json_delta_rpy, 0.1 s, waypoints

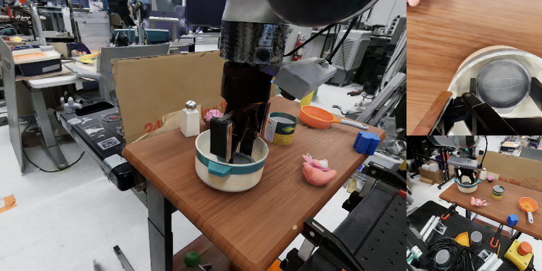R 492 167 33, -3 2 -100, -27 96 3, 65. Camera 268 428 264, 68 -55 -48, -60 -79 6

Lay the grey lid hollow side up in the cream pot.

{"arm": {"position": {"x": 12.2, "y": 0.5, "z": -8.7}, "rotation": {"roll": -1.2, "pitch": -1.7, "yaw": -0.5}, "grip": 0.28}}
